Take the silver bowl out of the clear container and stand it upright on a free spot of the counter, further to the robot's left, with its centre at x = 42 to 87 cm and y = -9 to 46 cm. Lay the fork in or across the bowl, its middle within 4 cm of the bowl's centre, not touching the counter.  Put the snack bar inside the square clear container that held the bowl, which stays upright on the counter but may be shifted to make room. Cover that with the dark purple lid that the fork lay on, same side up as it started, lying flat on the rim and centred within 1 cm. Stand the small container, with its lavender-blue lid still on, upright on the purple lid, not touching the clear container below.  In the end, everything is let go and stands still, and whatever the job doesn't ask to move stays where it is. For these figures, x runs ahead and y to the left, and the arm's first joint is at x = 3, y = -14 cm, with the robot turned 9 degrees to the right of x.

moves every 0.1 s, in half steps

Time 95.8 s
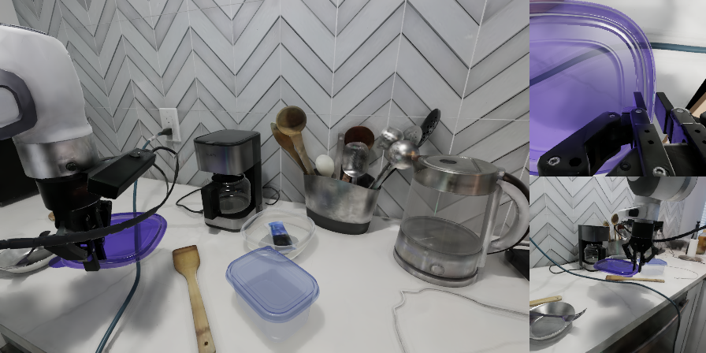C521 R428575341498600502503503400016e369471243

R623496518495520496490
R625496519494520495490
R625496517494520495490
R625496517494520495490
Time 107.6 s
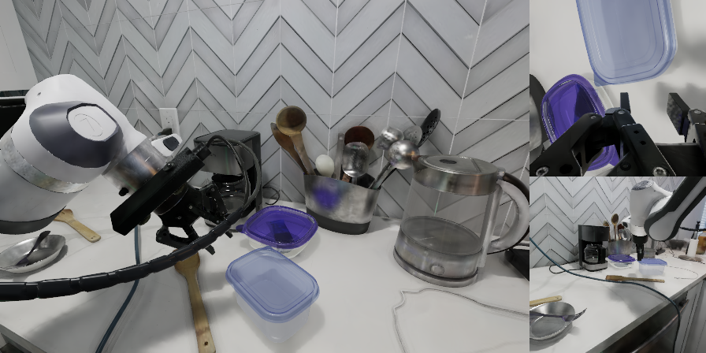C521 R478575354559580511426560468040e383470260

R464474451526534460500
R470474452525534459500
R477474451523536458500
R495486460518528458500
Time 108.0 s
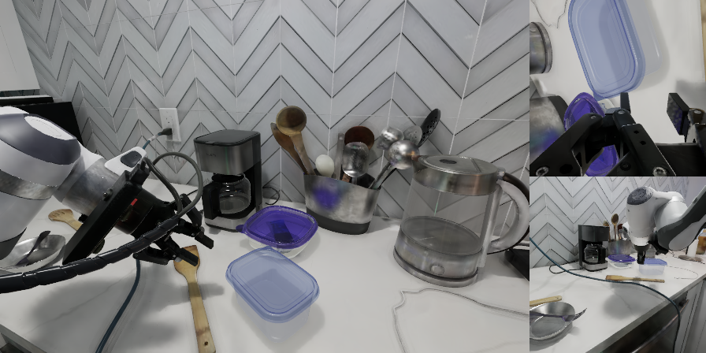C521 R472576347573567509434574487040e376470257

R510498469516520459500
R530510484511512463500
R544516497507508468500
R542510509504504478500
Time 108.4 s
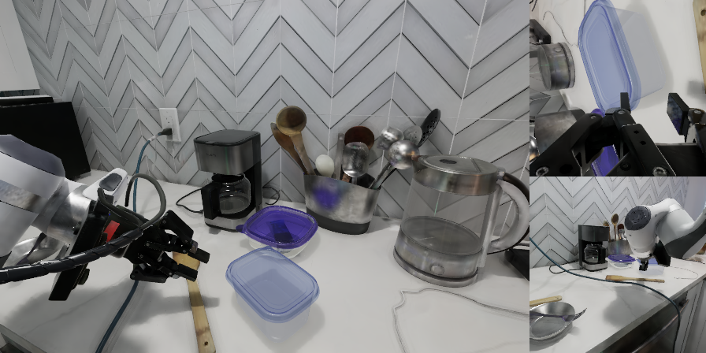C521 R472579342583555506445583495040e375470259

R544510519503502484500
R546504525503500488500
R549498528503500490500
R548494530503498490500
